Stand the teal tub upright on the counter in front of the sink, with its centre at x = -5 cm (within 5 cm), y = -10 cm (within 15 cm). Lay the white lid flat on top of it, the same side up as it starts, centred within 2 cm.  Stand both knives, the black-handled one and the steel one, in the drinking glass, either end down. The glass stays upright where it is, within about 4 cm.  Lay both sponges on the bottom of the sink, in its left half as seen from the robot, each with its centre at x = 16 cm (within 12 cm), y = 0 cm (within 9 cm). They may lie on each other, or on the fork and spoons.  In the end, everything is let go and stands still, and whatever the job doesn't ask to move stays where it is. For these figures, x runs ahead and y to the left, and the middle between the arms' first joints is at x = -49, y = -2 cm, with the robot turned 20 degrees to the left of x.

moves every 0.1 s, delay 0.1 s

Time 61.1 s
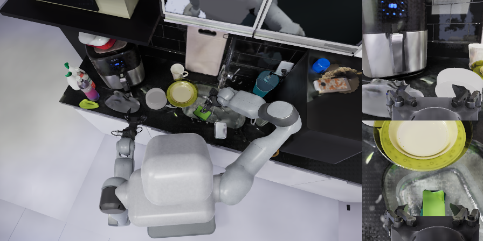C568 R532808402469592525559499580088e599681325 L425787392507527596600500493089e418781234

done
